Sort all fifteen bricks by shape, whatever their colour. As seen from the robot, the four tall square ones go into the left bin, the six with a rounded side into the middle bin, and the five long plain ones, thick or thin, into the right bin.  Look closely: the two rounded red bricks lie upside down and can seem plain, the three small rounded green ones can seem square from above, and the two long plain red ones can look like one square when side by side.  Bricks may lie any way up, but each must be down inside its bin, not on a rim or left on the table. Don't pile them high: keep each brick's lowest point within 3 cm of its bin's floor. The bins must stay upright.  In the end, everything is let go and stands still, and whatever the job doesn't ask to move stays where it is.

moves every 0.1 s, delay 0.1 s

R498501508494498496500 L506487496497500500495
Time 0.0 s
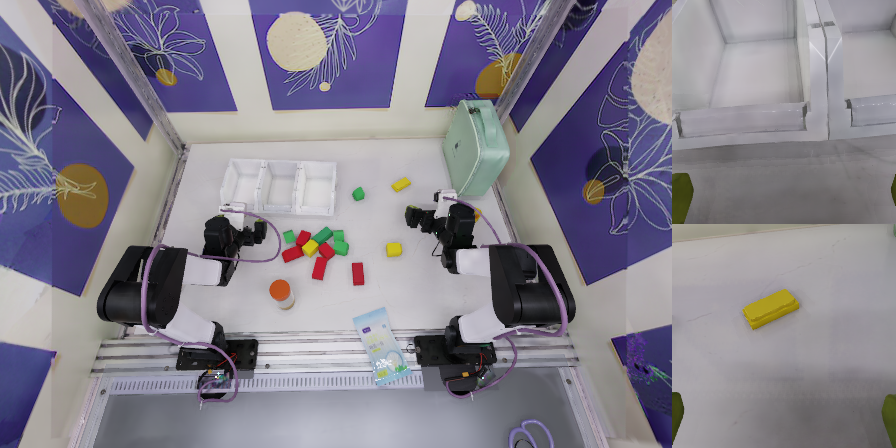C560 R566700378483542589598514512093 L429705373508543590599504489093

R495502517488495491500 L512475492493500501495
R494501526484493488500 L522467487489500501492
R492502528482491486500 L528463487486500502492
R491512521478490485500 L530483479479498503492
R492519515475490485500 L529503470472497504492
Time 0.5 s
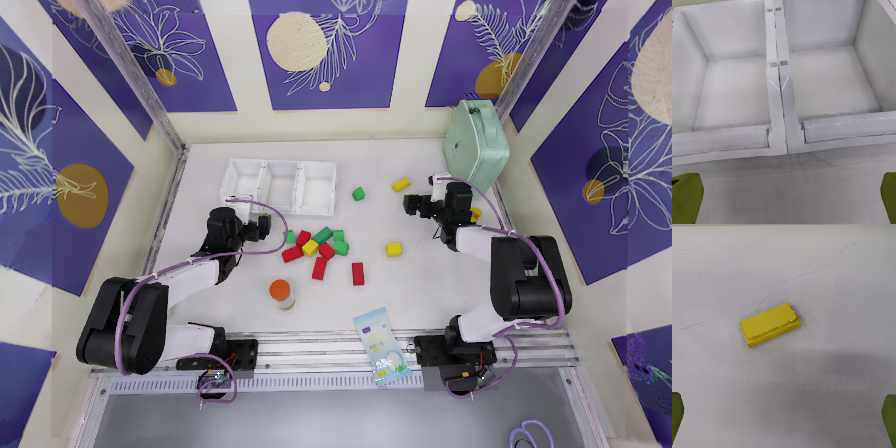C560 R565697388482552583598506517093 L438694370512549586599504484082

R492519514474489485500 L528513465470496505492
R492516513474488486500 L526510465471495505492
R492515513474487486500 L525508467473495505492
R492514511474487487500 L525510468473495505492
R492515509474486488500 L525515466473495506492
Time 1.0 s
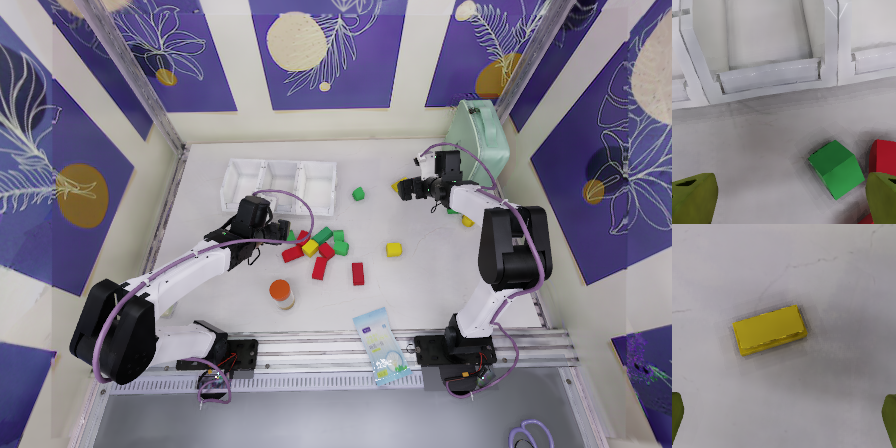C560 R562699400483574565596496529093 L454695360512574566598502480067

R492516507473485488500 L525515466473495506493
R492515505473485489500 L526513466474496506500
R492515504472484490500 L526511467475496505500
R492516501472484491500 L527510466475496505500
R493517499471483491500 L529509465474497504500
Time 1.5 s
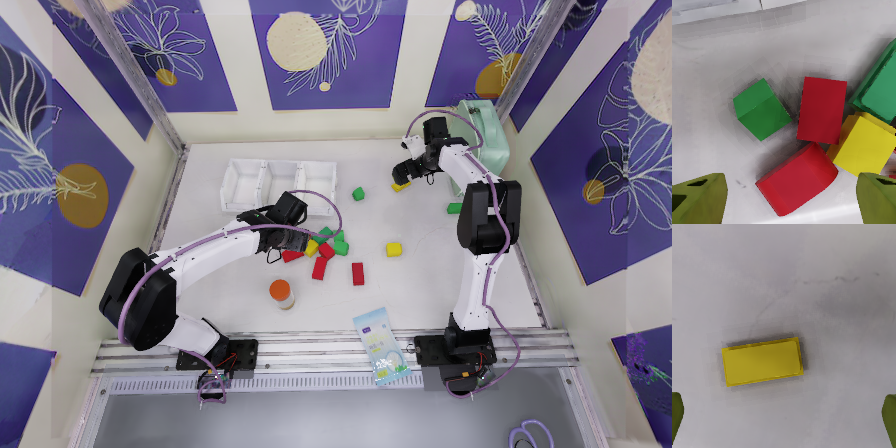C560 R559700413484588544589493545093 L468700351507591542598502479059

R495517486475487493500 L519506472479497503500
R497516475480491495500 L517505472480498503500
R499514465483495497500 L515505471481498503500
R499508474488497498500 L519505472481499502500
R498505483492498499500 L513503476485499502500
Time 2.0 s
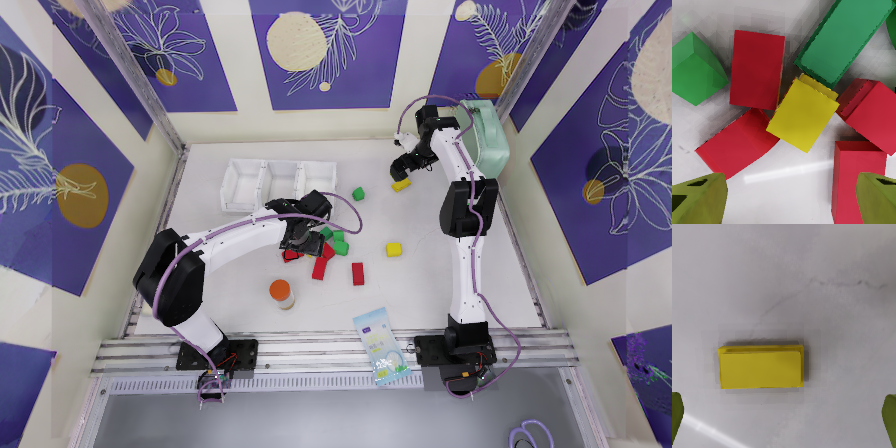C560 R558703415486595526583497556093 L478703344504597523598501480059

R498504487494498499500 L509502478486499502500
R498503490495499499500 L508501480487499502500
R498502494497499500500 L510501481487500502500
R499501498 L509501482488500502500
L507500482489500502500
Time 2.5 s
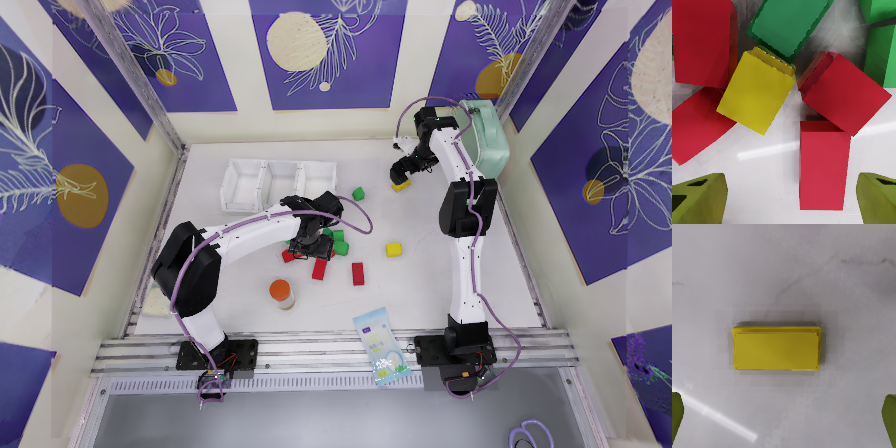C560 R557704412486597521582499557093 L483705340504599512598499480059

R500502502 L506500483489499502500
R500502501 L506500483489499503500
L506500483489500503500
L503500484491500503500
L500499485492500502500
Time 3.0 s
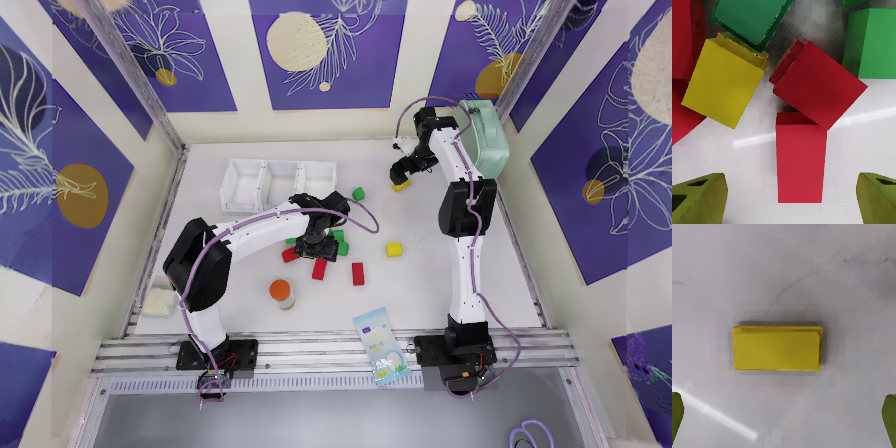C560 R557704412486597520582499557093 L486706338504600506598498480059

L498498487493499502500
L498498488494499502500
L498498489494499503500
L498498489494499503500
L498498490495500502500
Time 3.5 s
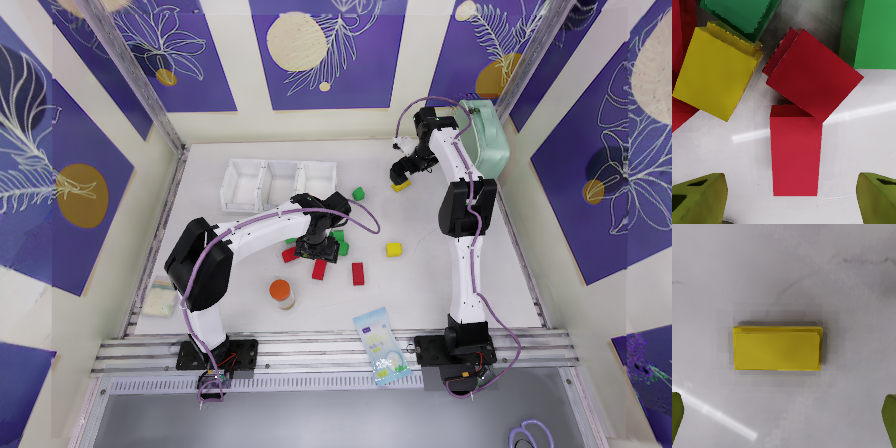C560 R557704412486597520582499557093 L487705337503600503598497480059

L497499492496500502500
L497500495
L498500498
hold
hold
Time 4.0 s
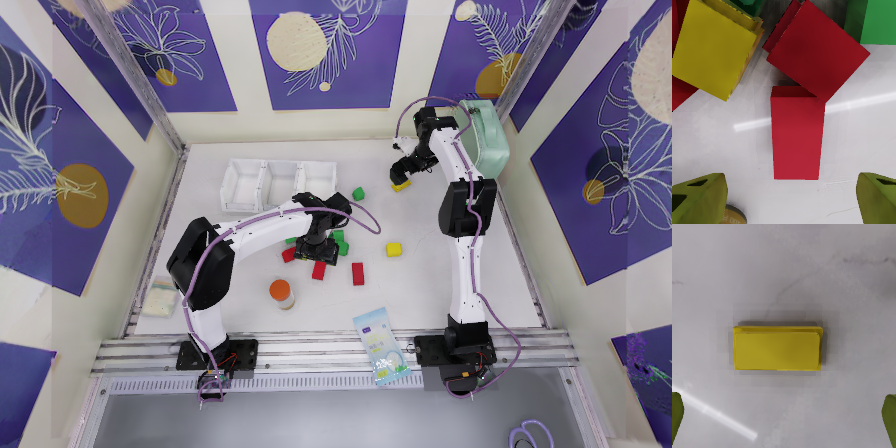C560 R557704412486597520582499557093 L486705334501600499598498480059

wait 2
L505512502502501498500
L509524502504502497500
L509536502504502497500
L505545501502501498500
L502534503
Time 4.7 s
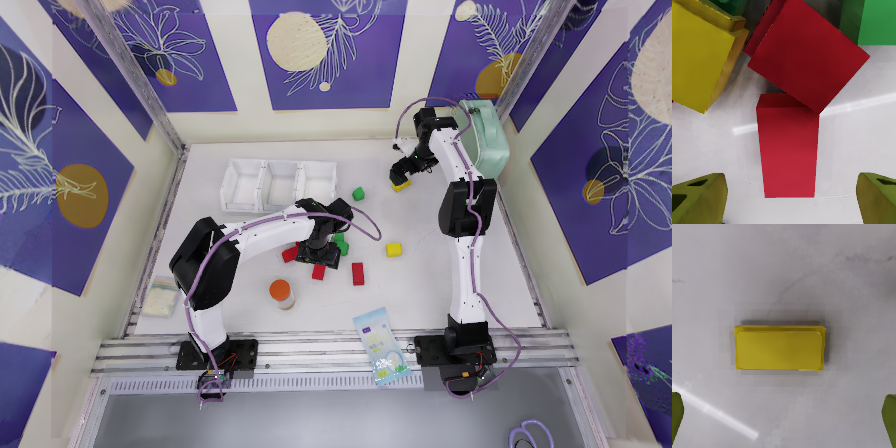C560 R557704412486597520582500557093 L487711334502600499598498479059

L501519503502500499500
L501507503502500499500
L499504501501500500500
L499504501500500500495
L499504501500500500495
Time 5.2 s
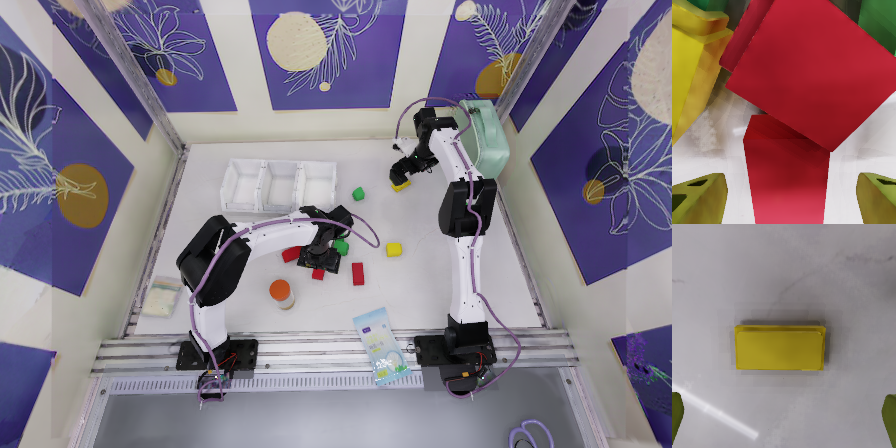C560 R557705411486597520582500557093 L487716333501600499598498479058

L499504501501500500492
L499503501501500499492
L499503501501500499492
L499503501501500499492
L499503501501500500492
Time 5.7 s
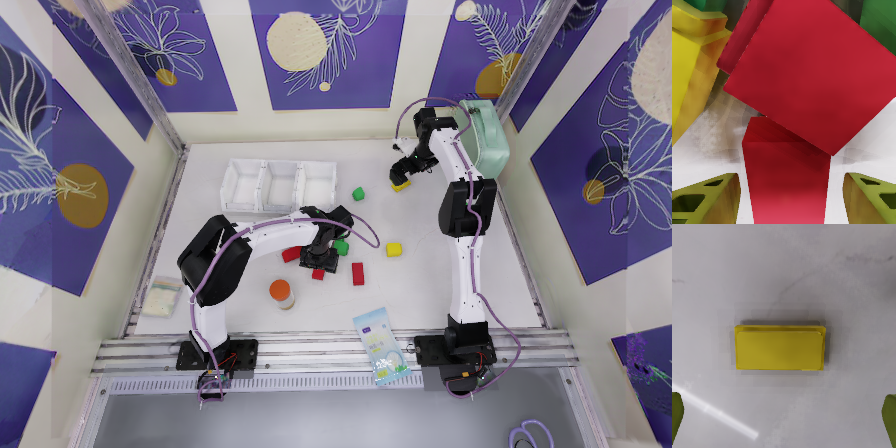C560 R557705411486597520582500557093 L487717333501600499598498479045

L498502501500500500492
L499501501500500500492
L498501500500500500492
L499501500500500500492
L499500500500500500492
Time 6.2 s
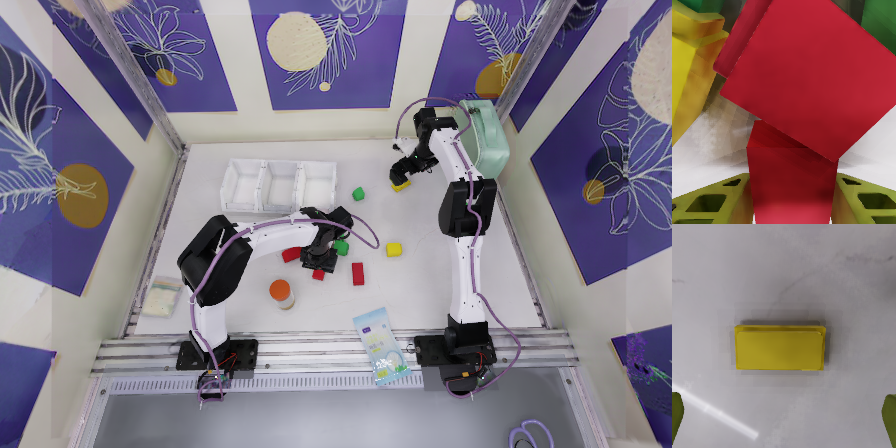C560 R557705411486597520582500557093 L487718333502600499598498479032

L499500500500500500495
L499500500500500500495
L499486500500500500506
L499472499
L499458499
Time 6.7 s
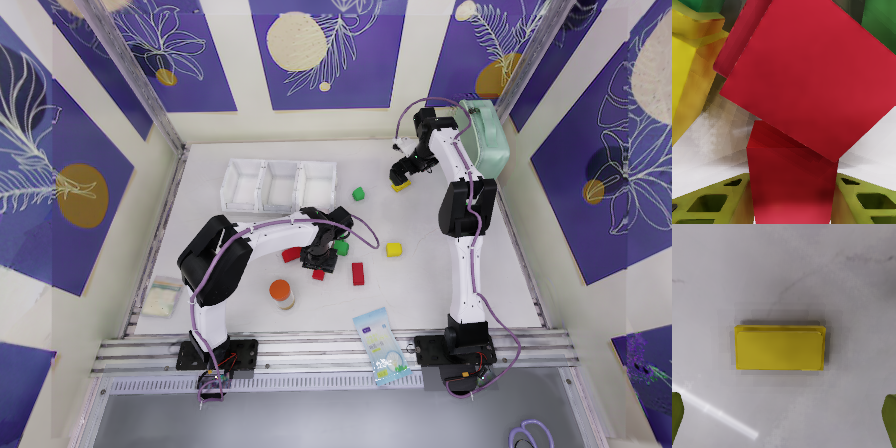C560 R557705411486597520582500557093 L487717333501600499598498479031

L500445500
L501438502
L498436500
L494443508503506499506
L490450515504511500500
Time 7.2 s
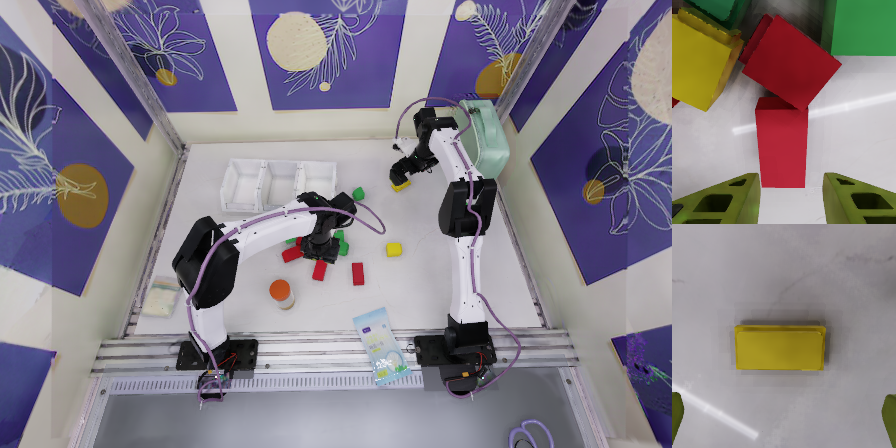C560 R557705411486597520582500557093 L489703335503600500598497478027

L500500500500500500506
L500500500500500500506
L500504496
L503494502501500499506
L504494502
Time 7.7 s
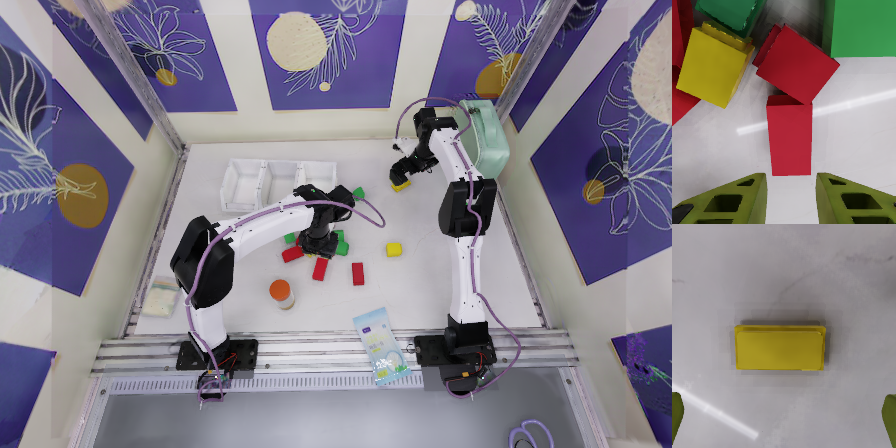C560 R557705411486597520582500557093 L488701337502600499597498476020

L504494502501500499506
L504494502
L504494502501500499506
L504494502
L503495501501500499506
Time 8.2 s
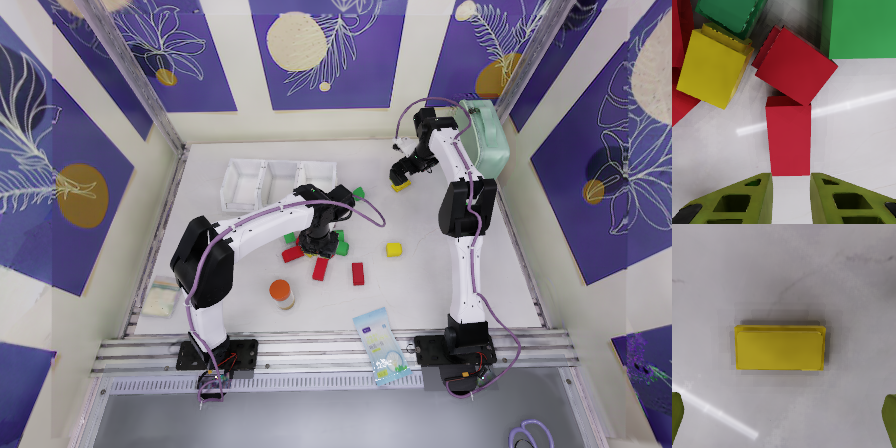C560 R557705411486597520582500557093 L488700337503600500597497476015

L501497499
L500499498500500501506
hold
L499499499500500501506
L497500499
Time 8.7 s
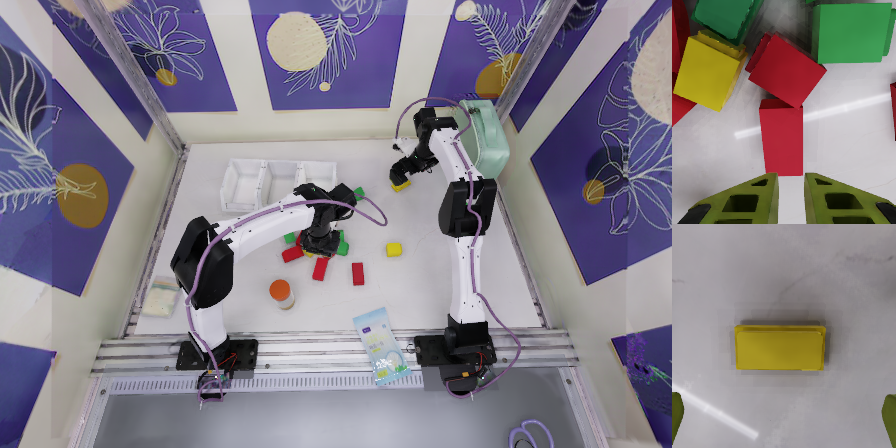C560 R557705411486597520582500558093 L490699337504600501597496476009

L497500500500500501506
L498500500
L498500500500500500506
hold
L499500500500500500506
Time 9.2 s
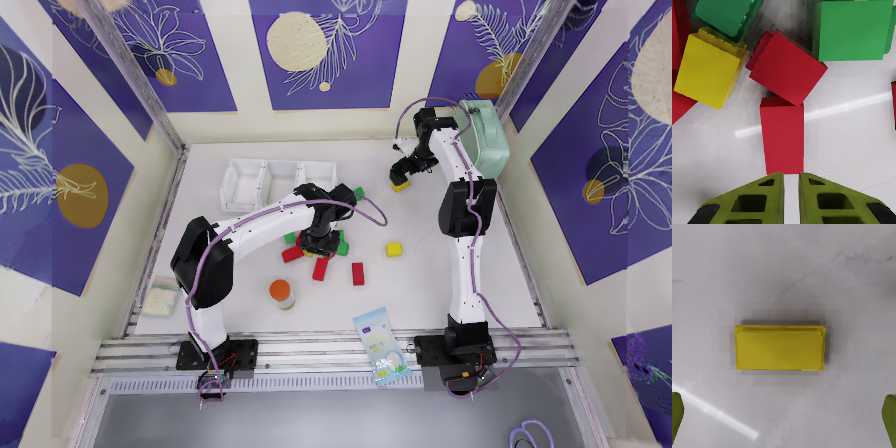C560 R557705411486597520582500558093 L489699337504600501597497476004

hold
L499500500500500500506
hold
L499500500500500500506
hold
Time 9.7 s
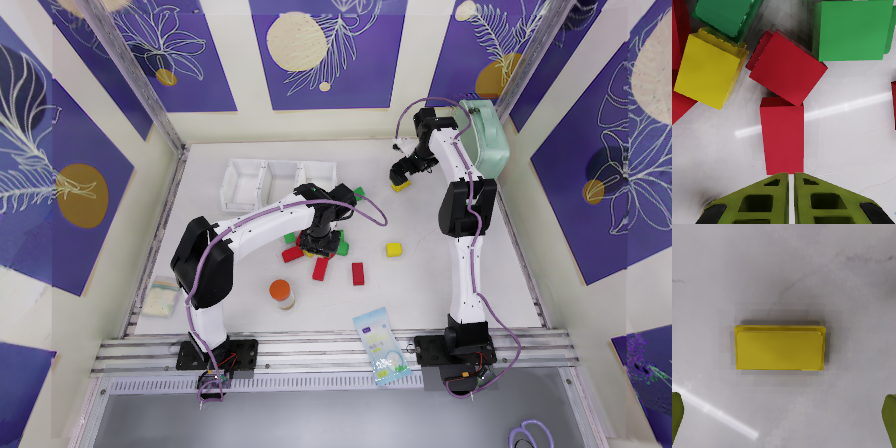C560 R557705411486597520582500558093 L489699337504600501597497476000

L499500500500500500540
L499500500500500500540
L499500500500500500540
L499500500500500500521
L499500500500500500512
hold
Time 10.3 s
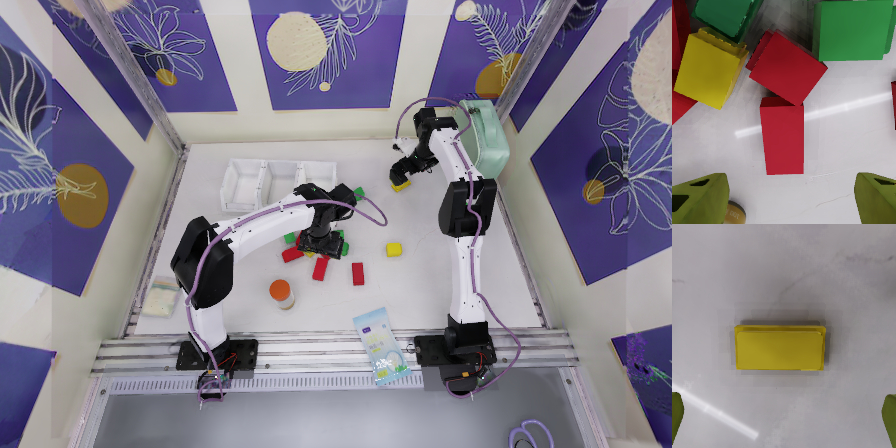C560 R557705411486597520582500558093 L489699337504600501597497476058

hold
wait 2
L499512496
L498524492501498499500
L498533492
L503532497503498496500
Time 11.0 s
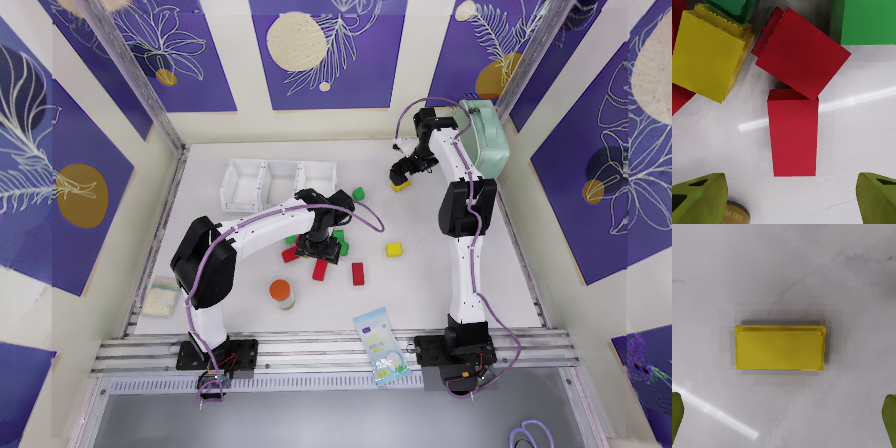C560 R557705411486597520582500558093 L486705334500600497597500476059

L511529504506499494500
L515530507506499493500
L513523507505499495500
L511517505503499497500
L508511504
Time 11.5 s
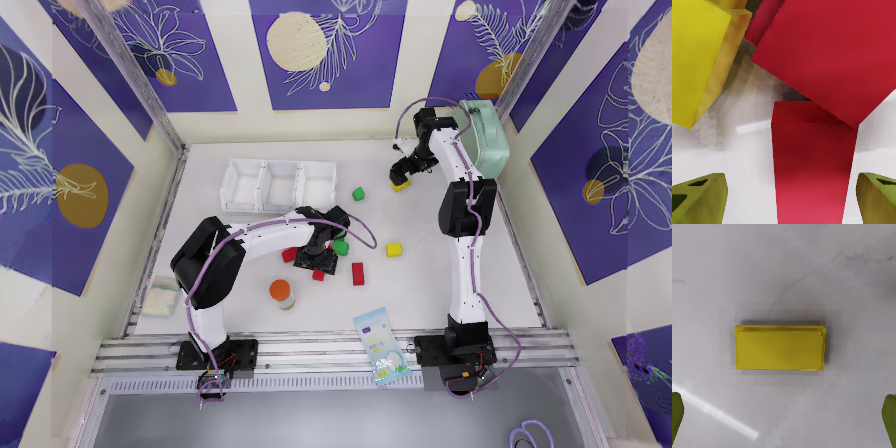C560 R557705411486597520582500558093 L485716332502600499597498477059

L505511500499500500500
L504511499
L503510499
L503510499499500501493
L503509499499500501493
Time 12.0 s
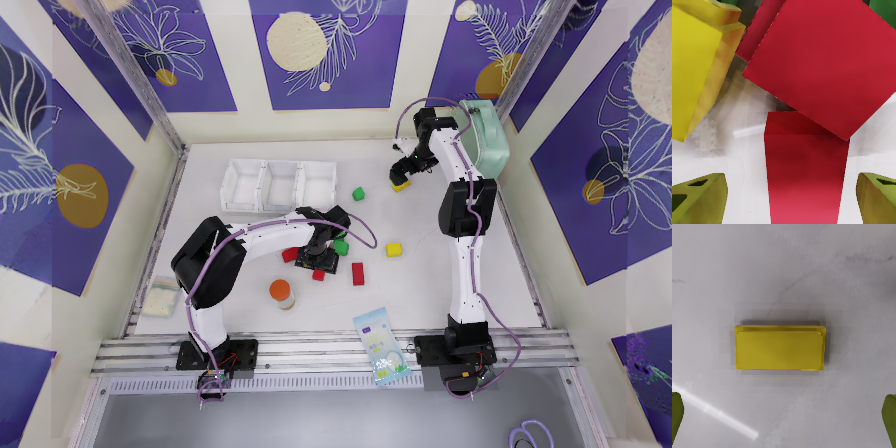C560 R557705411486597520582500558093 L486716333502600500597498478058

L503509499499500501486
L504508500500500501486
L504505501500500500486
L504501502501500499486
L503499503501499499486
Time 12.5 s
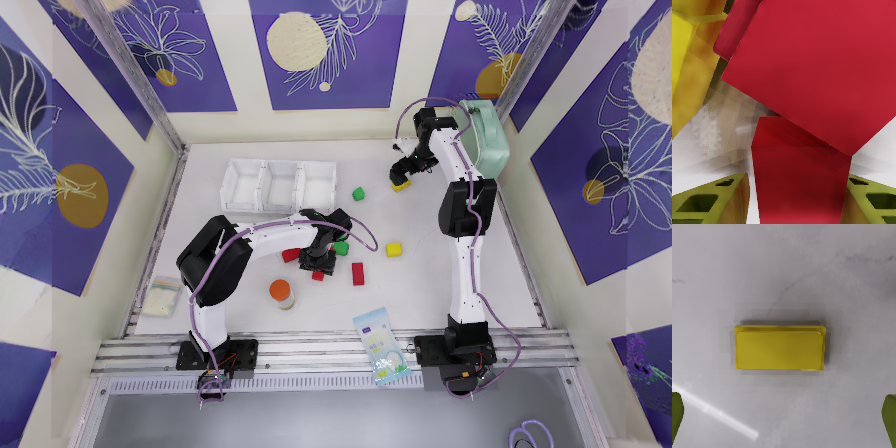C560 R557705411486597520582500558093 L486719332501600498597499477035

L502499502501499499486
L502499502501499499486
L502499502501500499493
L502499502501500499493
L502485502501500499493
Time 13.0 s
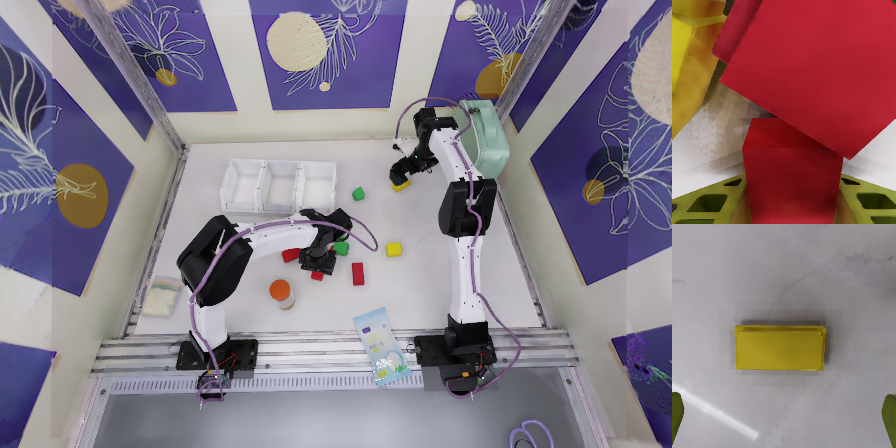C560 R557705411486597520582500558093 L486719332501600498598499478031

L502470502
L502457502
L498447499
L493443495
L490440493
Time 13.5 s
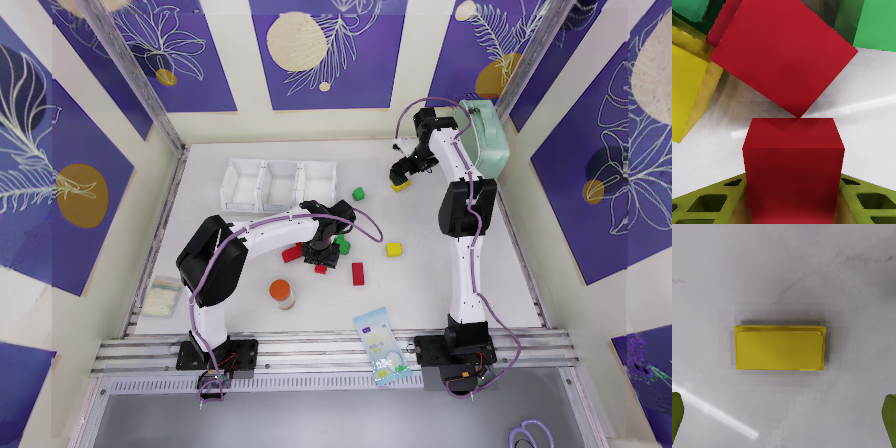C560 R557705411486597520582500558093 L489711335503600500598497478031

L488445502501507501490
L485452511504512501490
L483463523507518501490
L480471533510522501490
L480474541512525502490
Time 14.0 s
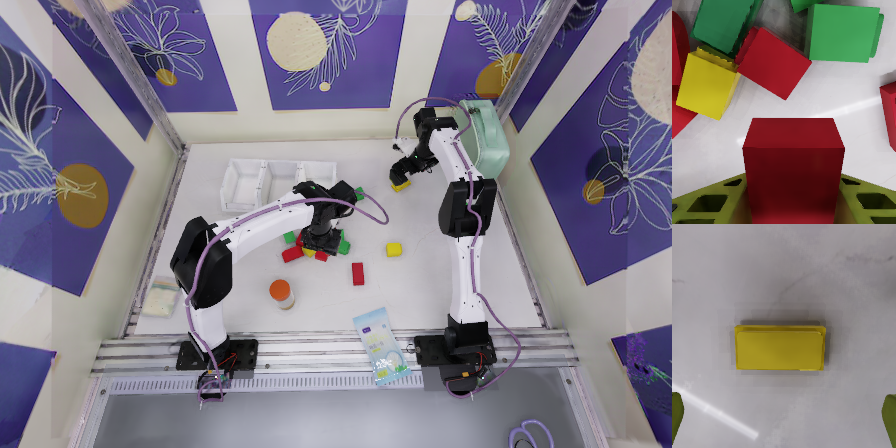C560 R557705411486597520582500558093 L490697340506600504595495469031

L482477544514527502490
L486478547516529502490
L488482548517529502490
L490483551517529503490
L492483553518529503490
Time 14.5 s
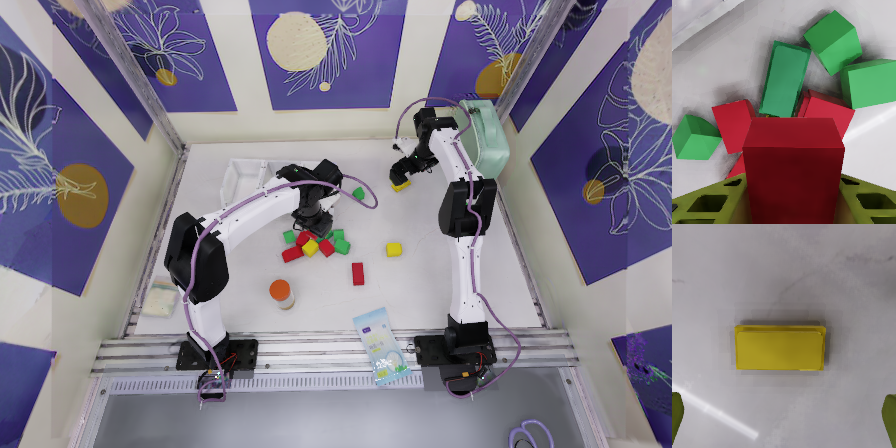C560 R557705411486597520582500558093 L485692354509599515583501444031

L493484555518528504490
L493487554518528506490
L493488555519527507490
L493487555519527507490
L493486556520527508490
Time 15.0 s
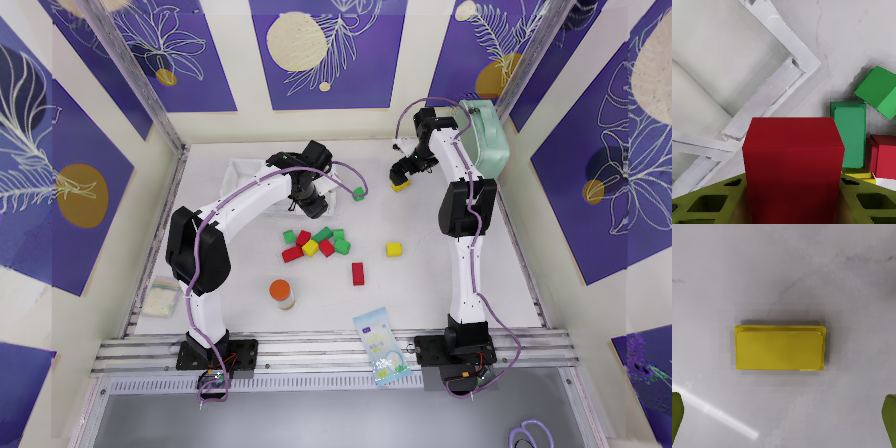C560 R557705411486597520582500558093 L483689371513595529562515423031

L493485556520526508490
L494487542516519506490
L495487539515518506490
L495488537515516506490
L496489539515516506490
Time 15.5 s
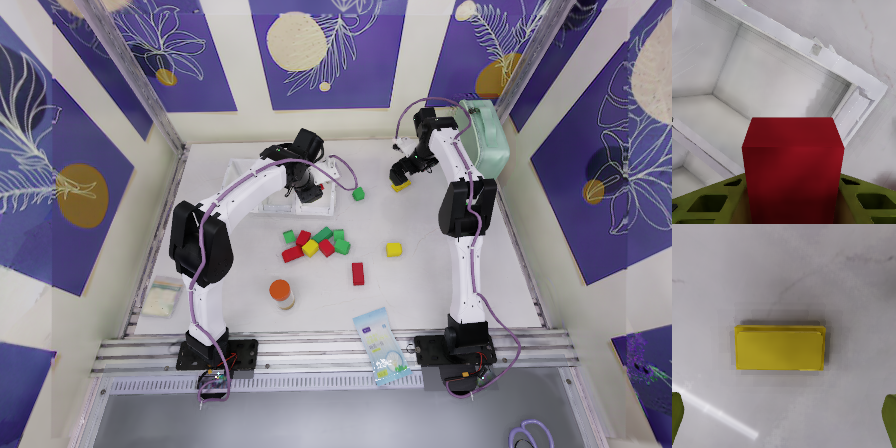C560 R557705411486597520582500558093 L481687385516590540541531414031

L495490532512512505490
L496493528511510504490
L497494525510508503490
L497496523509507503490
L495499522508506503490
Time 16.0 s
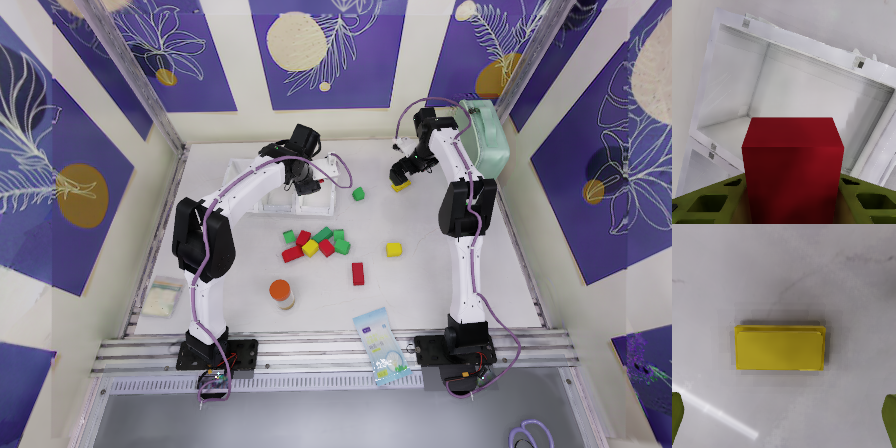C560 R557705411486597520582500558093 L481687393517587546529540413031

L495500520508506503490
L494500520508505502490
L494501519507505502490
L493505516505504503490
L493507512503503503490
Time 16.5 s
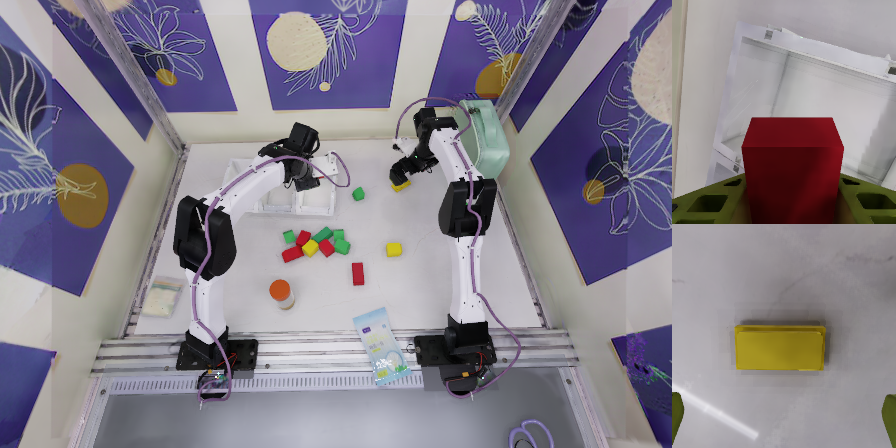C560 R557705411486597520582500558093 L480687397518584550524546414031

L494505509503503502490
L495502508503502502490
L494501507503502501490
L494502506
L494502505
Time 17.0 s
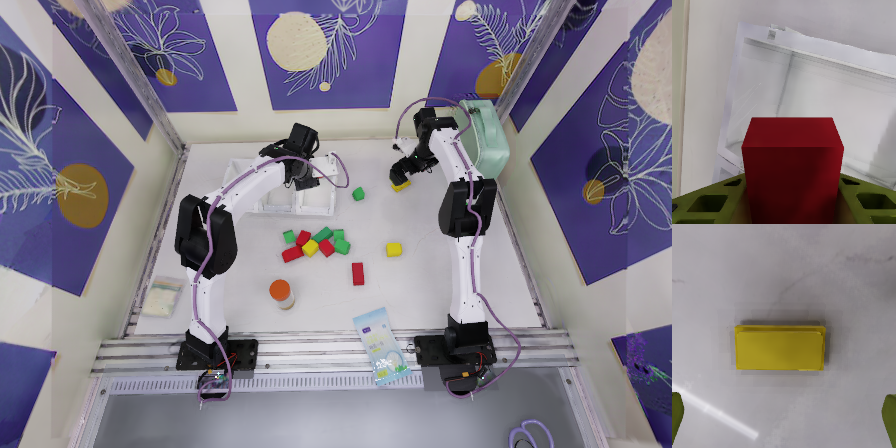C560 R557705411486597520582500558093 L480688399518584551521548415031

L497500503
L500499502
hold
hold
hold
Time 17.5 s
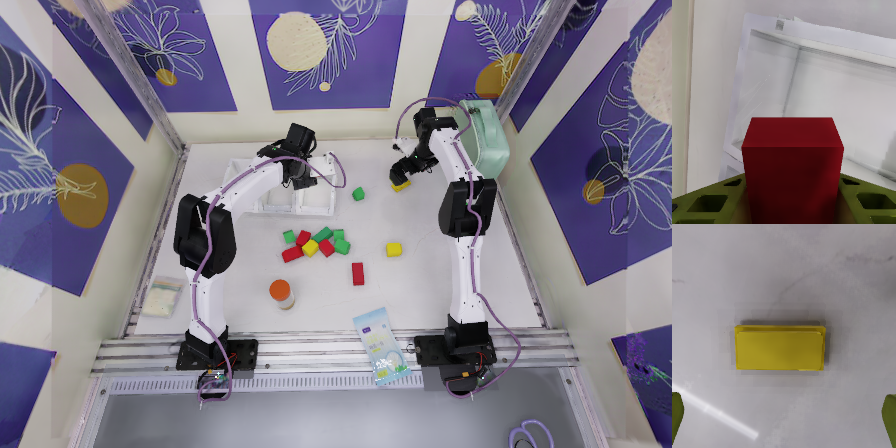C560 R557705411486597520582500558093 L479689400518583553520549415031

hold
R495508509506500503500 L505501511
R489517517512500505500 L509501523
R489527517511499505500 L512507531
R491528520512500505500 L511512530
R492516519510500504500 L505522517
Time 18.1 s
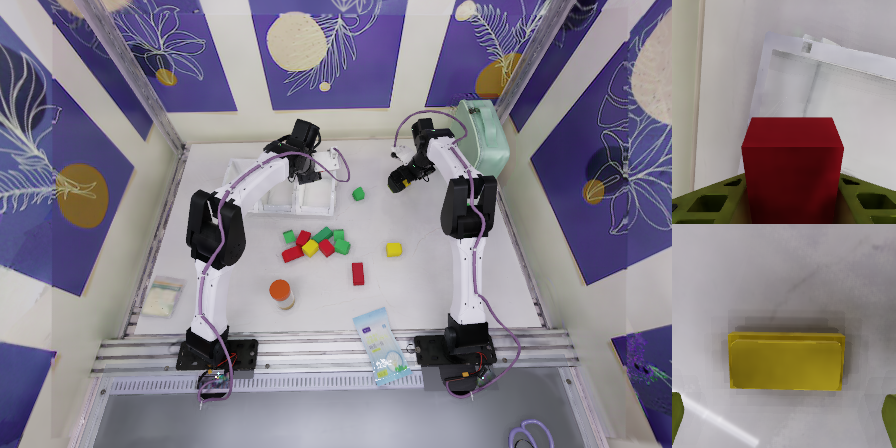C560 R556714411484596522582501558093 L482691408519582554520551416031

R494510512506500503500 L503529508
R495499510504500502500 L501533502
R496499505 L502536502
R497500503 L502541502
R497500503 L503542504
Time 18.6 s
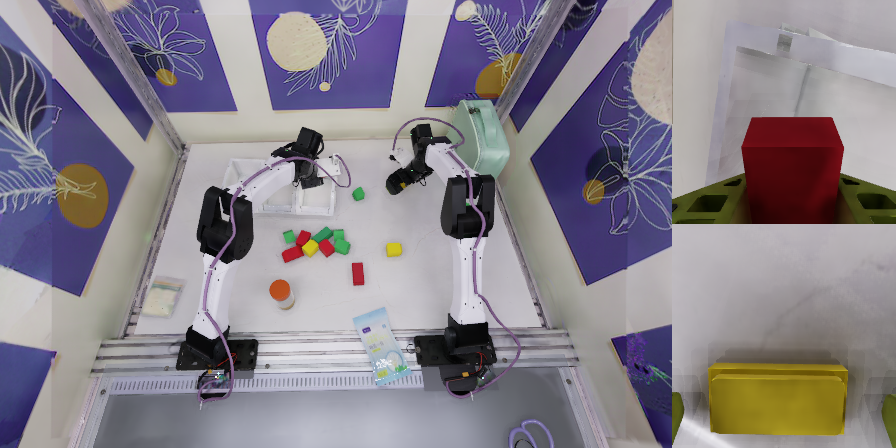C560 R555718414482595526581499558093 L482703410517584552520548415031

R497500502500500501493 L503530505
R497500502500500501493 L504518506
R497500502500500501486 L504506506502500498514
R497500502500500501486 L503501505502500498509
R497500502500500501486 L502502502500500499506
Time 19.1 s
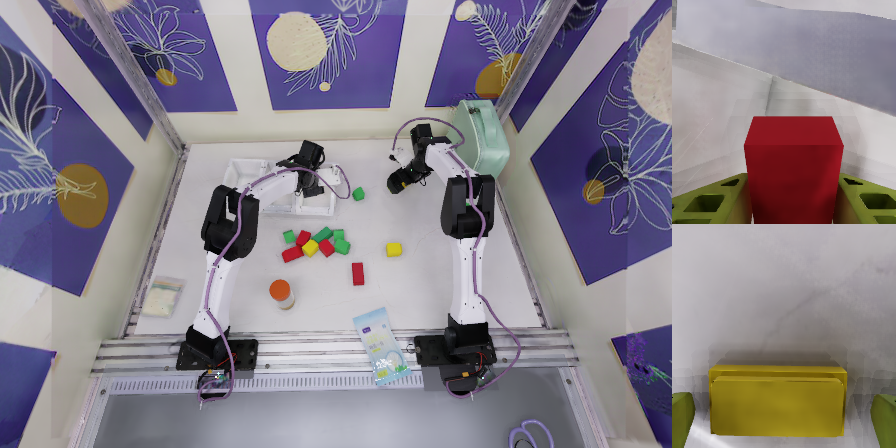C560 R555718414482595527581499558079 L482712410517584552520549415037

R498500502500500501486 L501503501
R498500502500501500486 L501504500
R499501501500501500486 L501504500
R499503499499501500486 L501504500
R500504498499500500486 L501502500
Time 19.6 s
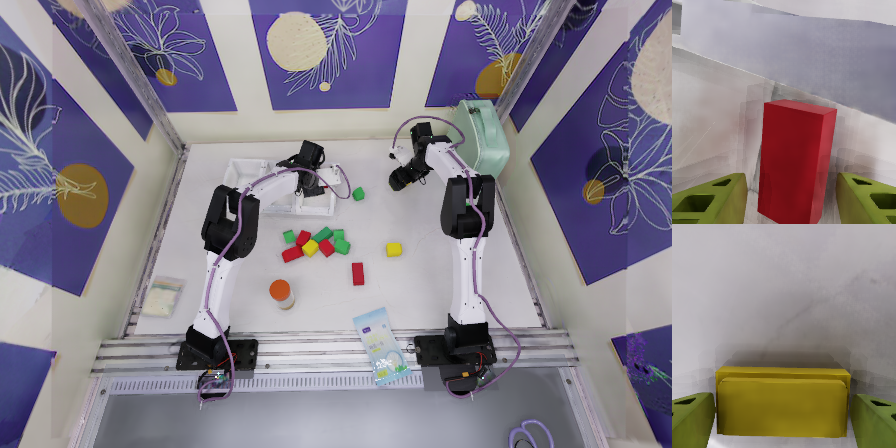C560 R555716415481594528581499558062 L482713411517583552520549415040

R500504498499500500493
R500504499499500500493 L501497501
R500504499499500500493 L501497501
R500504499 L501497501
R501504499 L501482501
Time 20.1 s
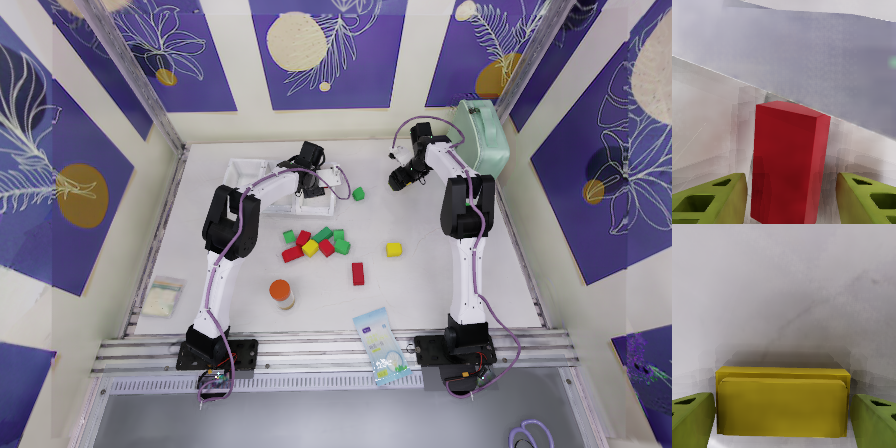C560 R555716415481594528582499558062 L483714411518584552520549415040

R500504499 L500469501
R500504499 L499457500
R500503499 L498452497
R500502499 L495450489498500500500
L493449482497499499500
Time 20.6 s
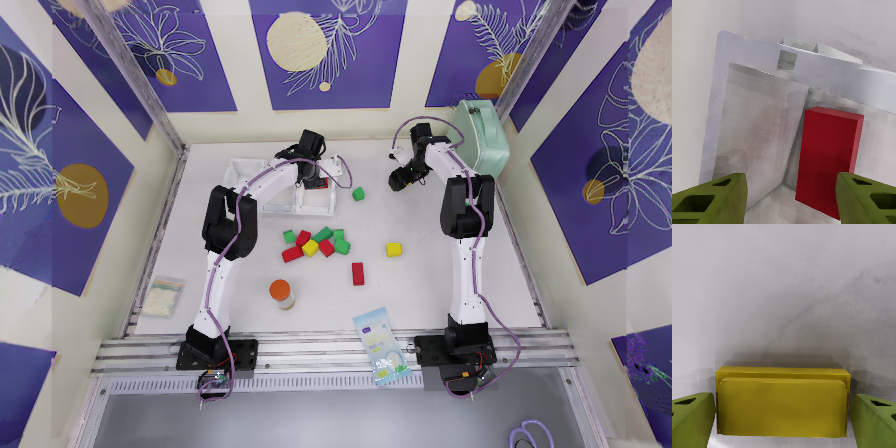C560 R555717415481594527582500558062 L484704413518583553520549415040

L489452469495499497500
L487448461495498494500
R500487499 L486449455495497491509
R500472499 L484459450494497491509
R500458499 L484473447492497491506
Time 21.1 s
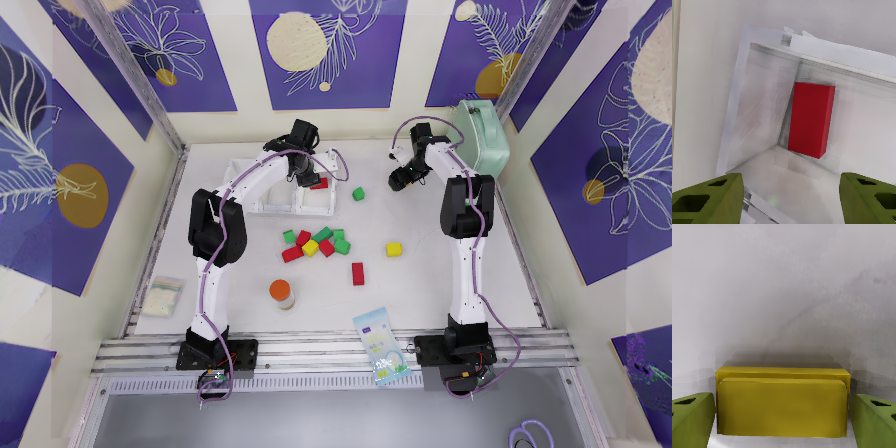C560 R555716415481594527582499558062 L480692404521585547522543413046

R500450497 L484483446491497491500
R498451492499499499490 L485488446490496491500
R496455487498498499490 L485489447491496490500
R488460483499496498490 L486493449492496490500
R481461483502493498490 L486497449492496490500
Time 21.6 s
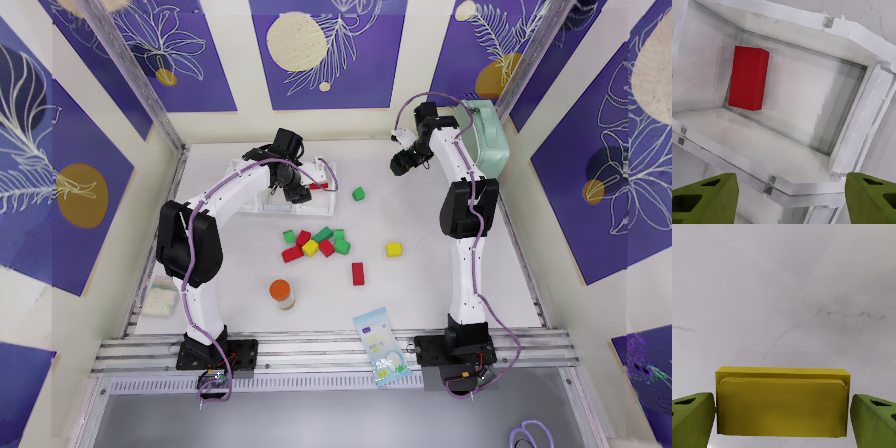C560 R553698418480593532581497558062 L474690386527589537528530409049

R471466483504490496490 L488499451493497490500
R466462484508487495490 L489499454494497489500
R464456486512485494490 L490499456495497489500
R466453487514485494490 L491498457496496489500
R468453493517485493490 L492499457495496489500
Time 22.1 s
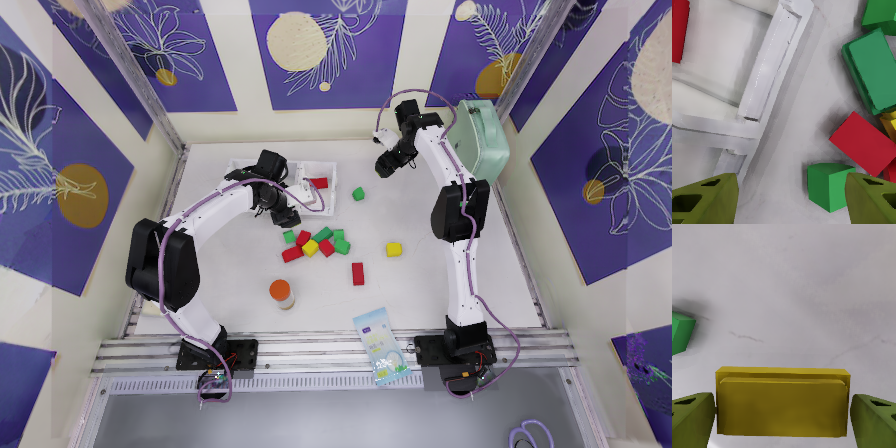C560 R538694412477593530572495569062 L468695367533591526534515407049

R469456497518486493490 L492501456495497489500
R469458498518486493490 L491502456495497490500
R468458498518486493490 L490504455494497490500
R468456499519486493490 L492508458494497490500
R467454500520487493490 L493513460495497491500
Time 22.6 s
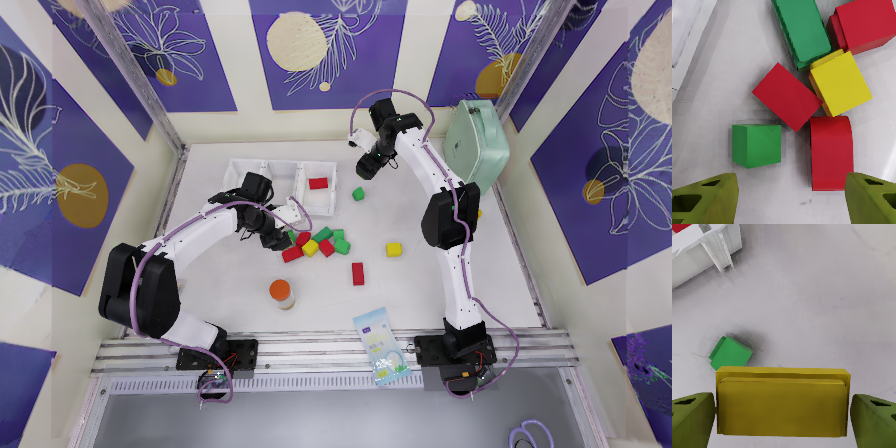C560 R522688408476591535557484581062 L463699351540590519538502408049

R466451501522487493490 L497509472497498493500
R465449503523487494490 L500502483500499494500
R464451504524486494490 L503494495502500495500
R464453505524487494490 L502493496502500496500
R464459505524487494490 L502494494502500497500
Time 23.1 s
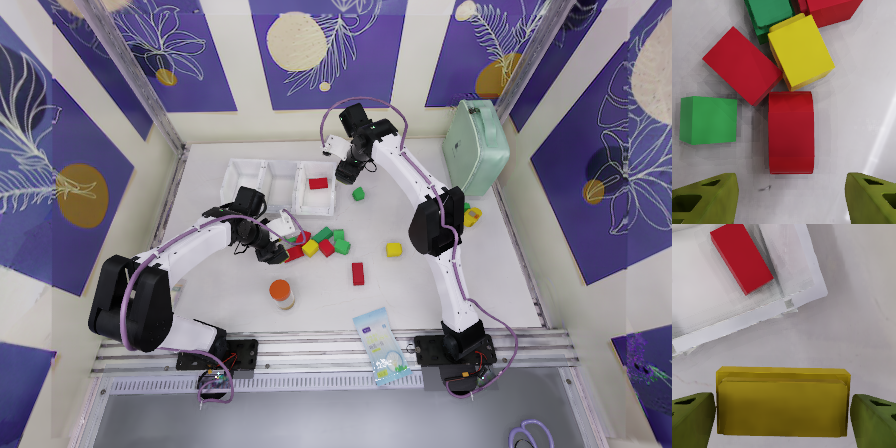C560 R505685404476588541538470588062 L461703344544588515540496408049

R463463506523487494490 L501494494502500497500
R477467509519492495490 L501495494
R482478510517494495490 L500497496
R486490512515495495490 L500500498
R486501511513495495490 L500502498
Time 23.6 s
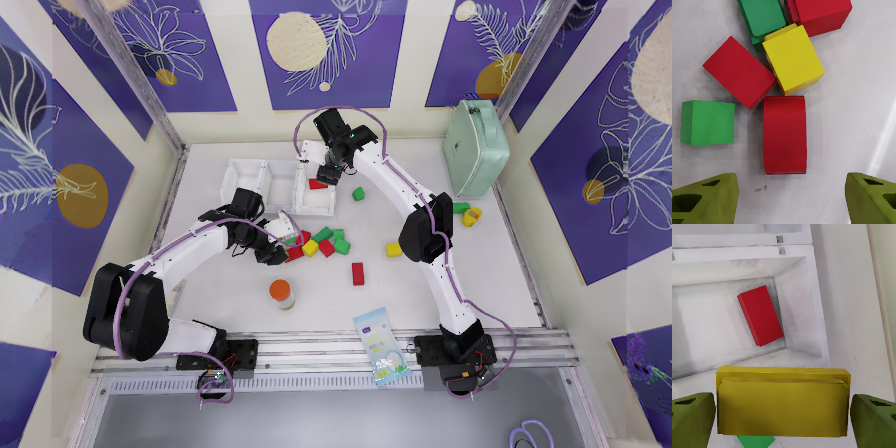C560 R491679401472582550522455587062 L462701342547587517540496408049

R491503510510497495490 L499501499
R492505508508498496490
R495505509508499496490
R497506509508499496490
R498507508507499496490
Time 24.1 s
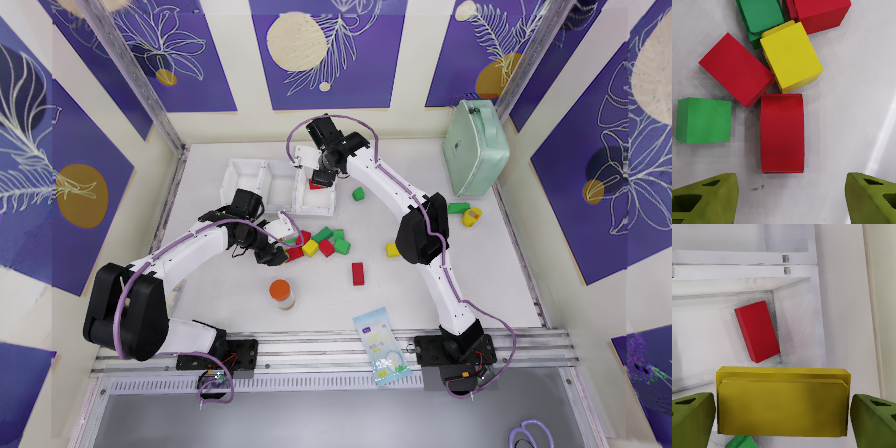C560 R486682402473581553516450585062 L462702342547587516540496408049

R497505508507499497490
R497502508507499497490
R497503508506500497490
R497505507506500497490
R498503507506500497490
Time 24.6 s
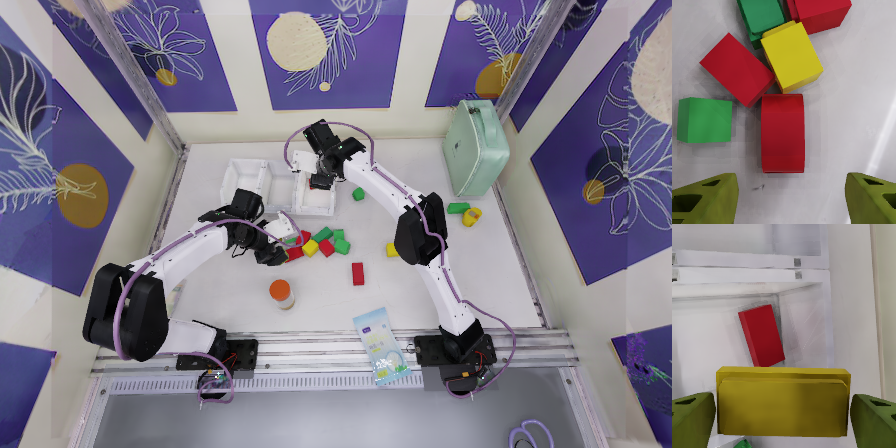C560 R485685401473580553513448585062 L462702342547587516540496408049

R500500508506500498490
R502497508506500498490
R503497508505501498490
R503497507505501498490
R503497507505501498490
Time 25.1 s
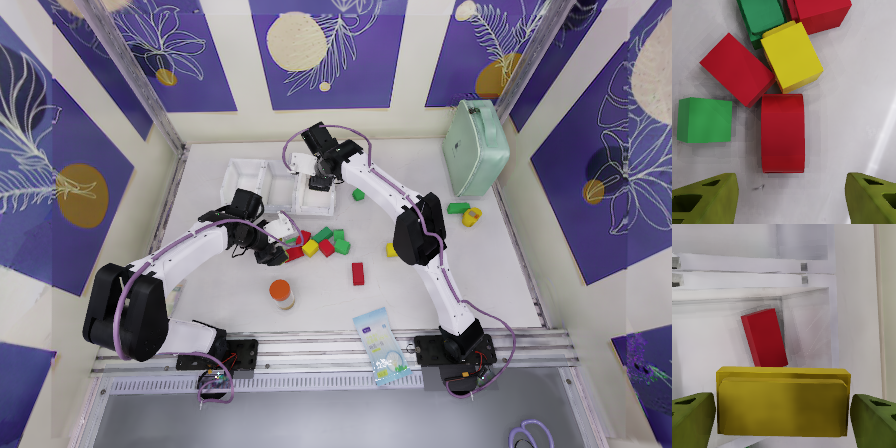C560 R484687402473580554512448584062 L462702342547587516540496408049

R503497506504501498490
R502497505503501499490
R501496503
R500496502
R500498500
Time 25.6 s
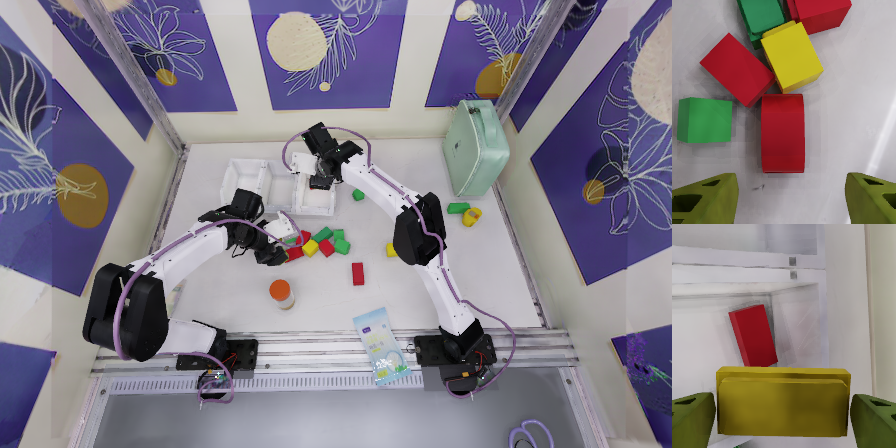C560 R484686403475578557512444582062 L462702342547587516540496408049

R500498500
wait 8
R493501510503499503490 L504502505504499494500
R486503520507499505490 L507504510508499488500
R484513524507499505490 L508517511509500485500
R484524525505499504490 L510527511509500484500
